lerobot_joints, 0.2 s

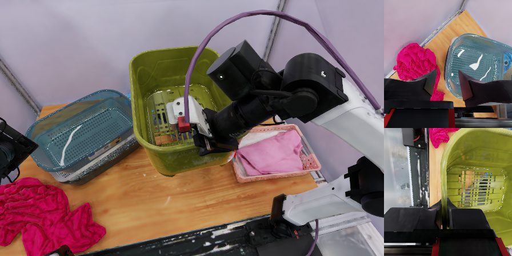R joints 55 71 97 -76 -15 -35, 130 -78 333, 14 67 -73, 98 2 21, 8. L joints 16 62 55 -30 -12 -26, 305 410 214, 69 41 -60, 64 -73 24, 61. Camera -121 -3 717, 63 -14 -76, -21 -98 0
{"right_j1.pos": 55.5, "right_j2.pos": 70.9, "right_j3.pos": 97.5, "right_j4.pos": -76.0, "right_j5.pos": -14.6, "right_j6.pos": -35.3, "right_grip.pos": 9, "left_j1.pos": 15.5, "left_j2.pos": 61.8, "left_j3.pos": 55.0, "left_j4.pos": -30.2, "left_j5.pos": -11.6, "left_j6.pos": -26.5, "left_grip.pos": 69}

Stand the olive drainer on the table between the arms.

{"right_j1.pos": 58.8, "right_j2.pos": 67.4, "right_j3.pos": 92.7, "right_j4.pos": -78.7, "right_j5.pos": -22.6, "right_j6.pos": -43.7, "right_grip.pos": 0, "left_j1.pos": 15.5, "left_j2.pos": 61.8, "left_j3.pos": 55.0, "left_j4.pos": -30.2, "left_j5.pos": -11.6, "left_j6.pos": -26.5, "left_grip.pos": 68}
